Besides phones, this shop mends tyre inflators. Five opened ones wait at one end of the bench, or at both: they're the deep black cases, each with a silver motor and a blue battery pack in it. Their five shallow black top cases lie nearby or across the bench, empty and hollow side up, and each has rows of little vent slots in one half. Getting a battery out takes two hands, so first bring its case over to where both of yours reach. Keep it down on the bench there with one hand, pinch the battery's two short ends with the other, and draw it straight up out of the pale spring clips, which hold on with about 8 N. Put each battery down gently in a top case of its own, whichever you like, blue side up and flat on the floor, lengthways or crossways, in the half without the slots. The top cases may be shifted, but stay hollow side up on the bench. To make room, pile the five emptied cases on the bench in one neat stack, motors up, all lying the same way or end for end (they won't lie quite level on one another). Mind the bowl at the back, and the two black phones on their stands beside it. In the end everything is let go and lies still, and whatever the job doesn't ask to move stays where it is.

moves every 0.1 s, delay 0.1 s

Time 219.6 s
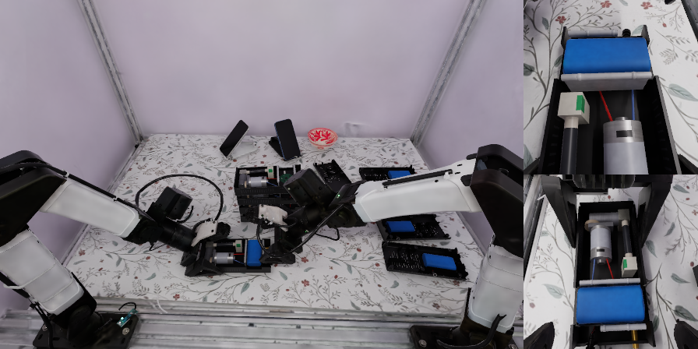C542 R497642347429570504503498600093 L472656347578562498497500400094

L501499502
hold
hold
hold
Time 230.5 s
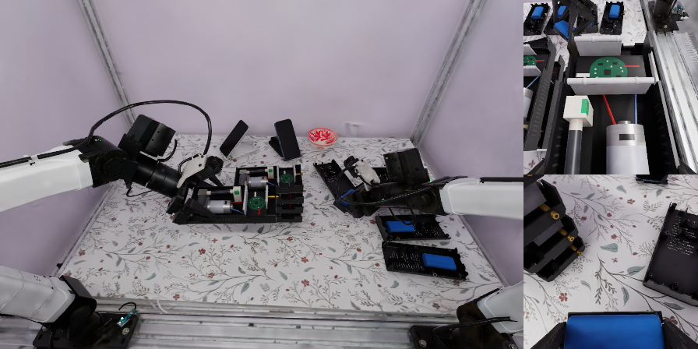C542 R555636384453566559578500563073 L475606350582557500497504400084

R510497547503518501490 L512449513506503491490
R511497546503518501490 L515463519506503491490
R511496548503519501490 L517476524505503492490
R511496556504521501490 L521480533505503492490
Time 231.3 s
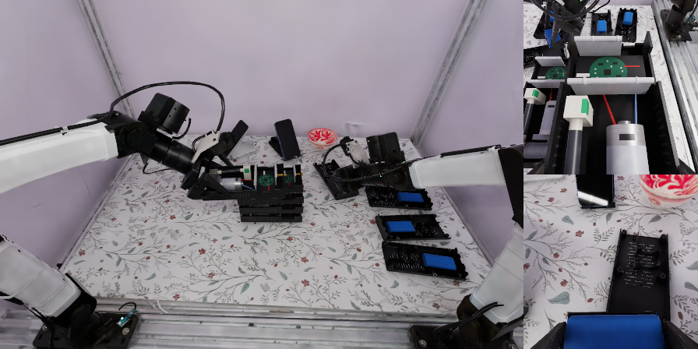C542 R557637406467564569590500543073 L481603363582557500500501400084

R511505537503516500490 L522471533512503488490
R511505525503512500490 L520473529511503489490
R510503516503510500490 L519470525511503489490
R508504515503508500490 L520468526511504489490
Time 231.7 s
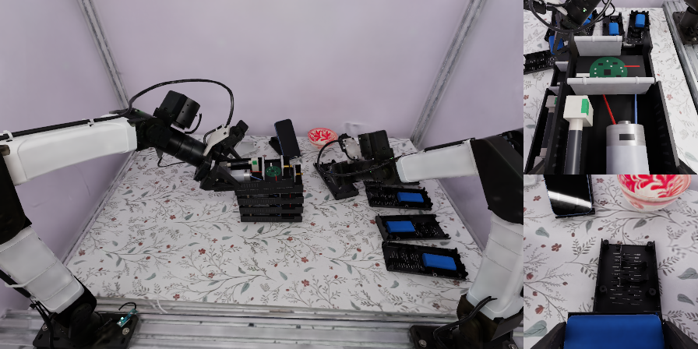C542 R558641415474564572594500534073 L485605373583556502501502400084

R507506513503508500490 L519470526511503489490
R507506513503507500490 L516471522511503489490
R507502512503507500490 L513469515510503490490
R507500510503506500490 L512469513510504490490
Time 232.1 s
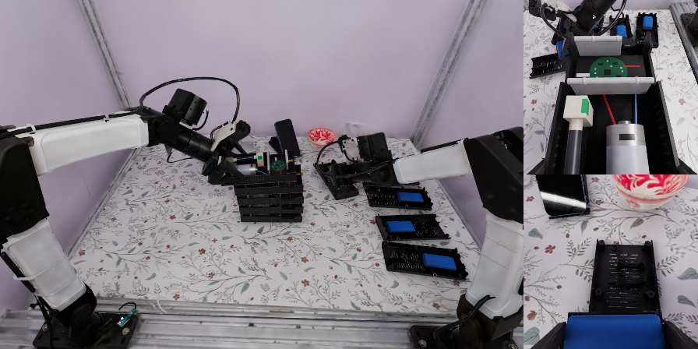C542 R558643416475564573595500532073 L488607378583555503502503400084

R507500509502506500490 L512468513510503490490
R507500508502506499490 L512471513509503491490
R507501508502506499490 L512474513508503492490
R507501508501506499490 L512474513508503492490
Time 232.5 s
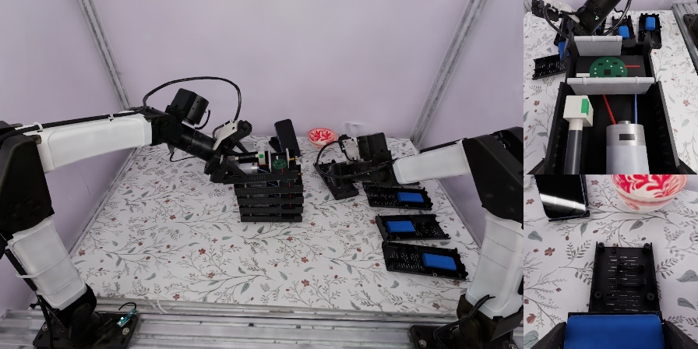C542 R558643417476563574595500532073 L489607380584555503502503400084

R506500507501505500490 L511473512508503492490
R504498505501504500490 L509472509509503492490
R502496504 L508470508509503491490
R501497502 L508469507509503491490
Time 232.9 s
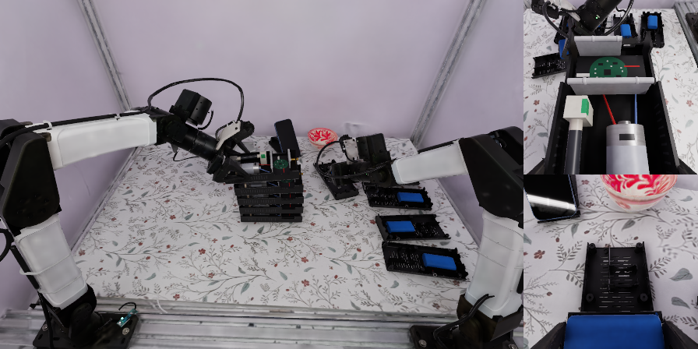C542 R560643418479563575596499528073 L489609382583555503502503400084

R499498501 L508468507509503491490
L508469506509503491490
L509469506509503491490
L508471506509503492490
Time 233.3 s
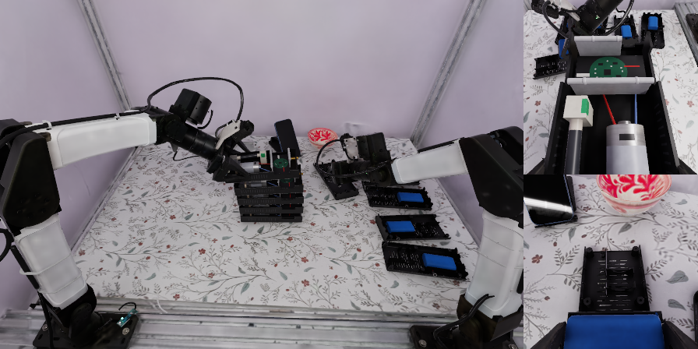C542 R560643419480562576596499526073 L490607382584554503502504400084

L506477504507502494490
L503486502504502496490
L500495499
L499499499
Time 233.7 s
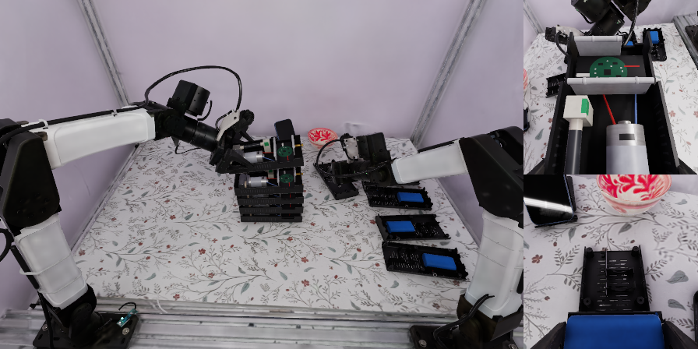C542 R560643419480562576596499526073 L492601384588548504499510401084

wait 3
R501505499499499499490 L500507501499499502490
R502511498497499499490 L500515503497499503490
R502516497496499499490 L501523505495500504490
R501519497495499498490 L502530507494500505490
R502516497496499498490 L502530507494500505490
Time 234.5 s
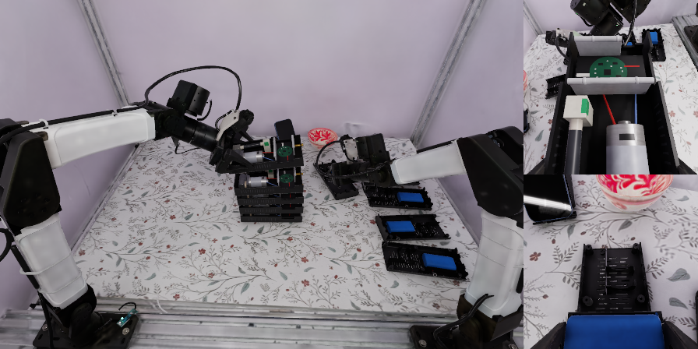C542 R560645418480564574596499526073 L492603384588548504499510400084

R502515497496499498490 L501530505494499505490
R502514497496499499490 L501524503494499504490
R502513497497499499490 L500520502495499503490
R502514497496499499490 L500522502495499504490
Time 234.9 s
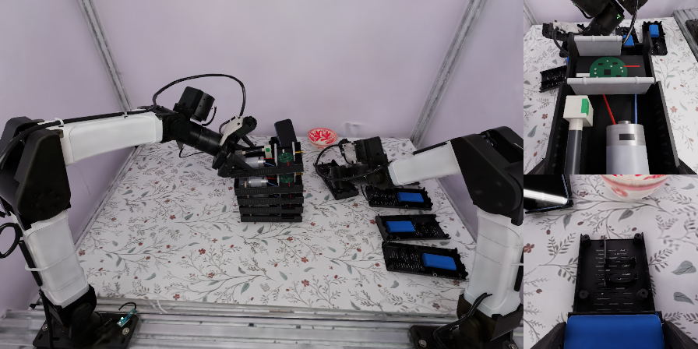C542 R560648418481566573596499526073 L493607386587550502499507400084

R502513497497499499490 L500524502494499504490
R502513497497499499490 L501524502494499504490
R501511497497499499490 L500523502495499504490
R501511497497499499490 L500522502495499504490
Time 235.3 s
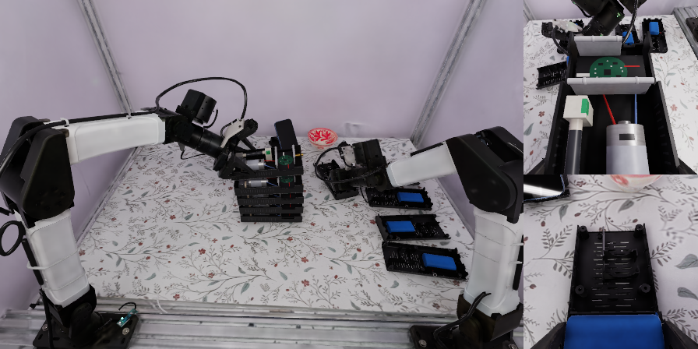C542 R560651417481567571596499526073 L493609386586551501499505400084

R501511497497499499490 L500522501495500504490
R501509497 L500520501495499503490
R501507497 L500518501495499503490
R501505498 L499515500496499503490
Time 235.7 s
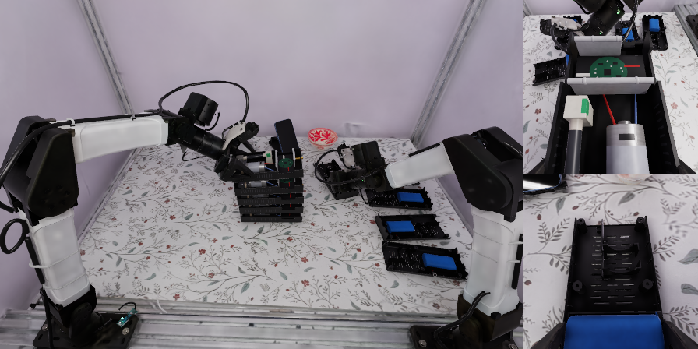C542 R561653417482569570596499526073 L493612386585552500498503400084

R501504498 L499514500496499503490
R501504498 L500514500496500503490
R501504498 L499514500496499503490
R501504498 L499513500497499503490
R501504498 L499508500497499502490
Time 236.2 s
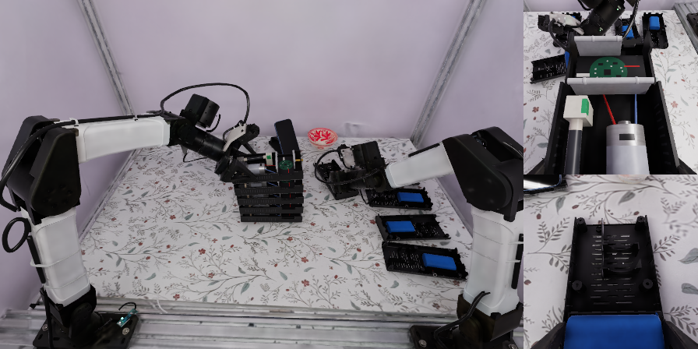C542 R561653417482569570596499526073 L493614387585553500498502400084

R501504498 L499505499
R500503498 L499504499
R500502498 L499504499
R500501498 L499503499
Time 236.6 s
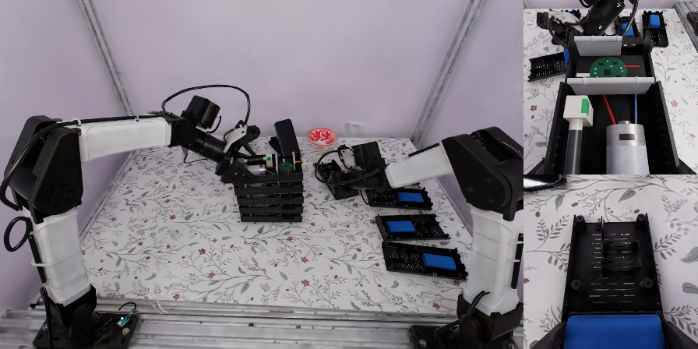C542 R561654417481569570596499527073 L493615386585553499498501400084

R500501498 L499503499
L499503499
L499503499
L499502500
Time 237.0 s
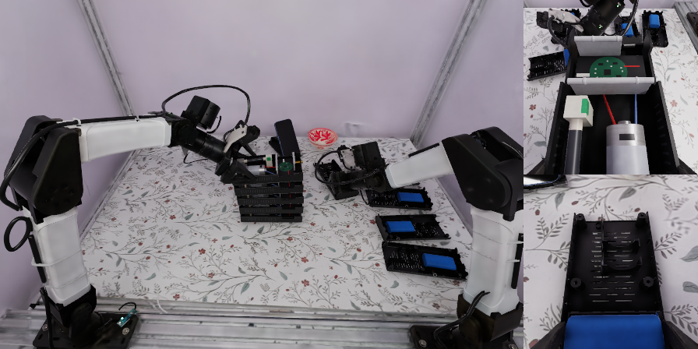C542 R561654417481570569596499527073 L493615386585553499499501400084

L499502500
L499502499
L499502499
L499502500
L499502500
L499502500
L499502500
L499502500
L499502500
R500500500500500500514 L499502500500500501514
R500500500500500500507 L499502500500500501511
R500500500500500500506 L499502500500500501509
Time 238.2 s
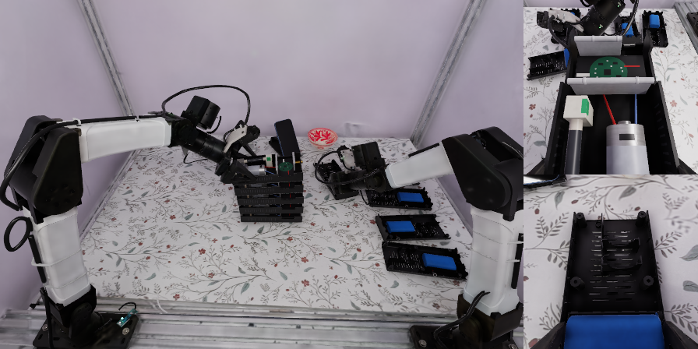C542 R561654417481570569596499527083 L493615386584554499499500400093

hold
hold
hold
hold
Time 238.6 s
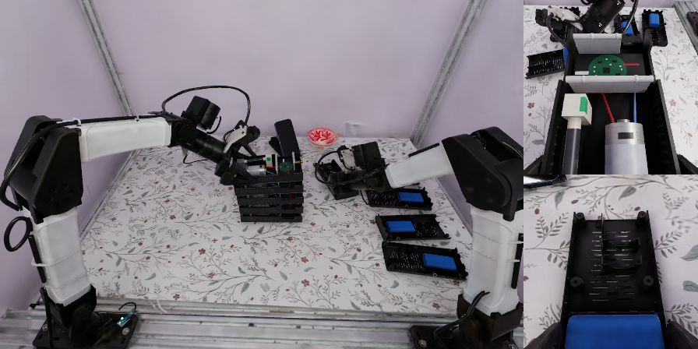C542 R561654417481570569596499527081 L493615386584554499499500400093

R500493501502500500500 L500493499502500499500
R500485502503500501500 L499486498504500498500
R499476503505500501500 L498477497506500496500
R499466504507500502500 L497469495507500495500
R499454504506500502500 L490463495508501495500
R500449503504500501500 L483462495508501495500
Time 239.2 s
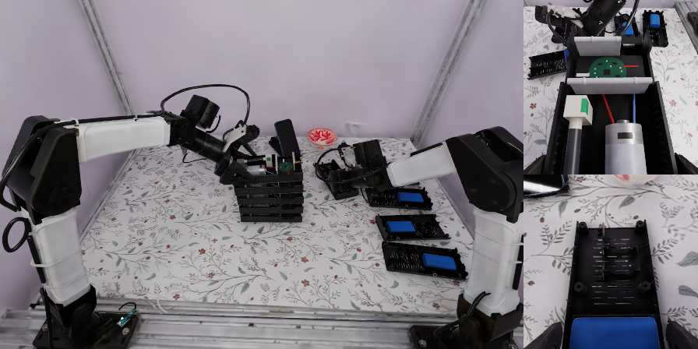C542 R561648418480567572596499527081 L492612386585553501499502400093

R500458501 L482469496506501496500
R500467501 L479475495504501497500
R501479498 L479479493502502497500
R501487496 L479480491501503497500
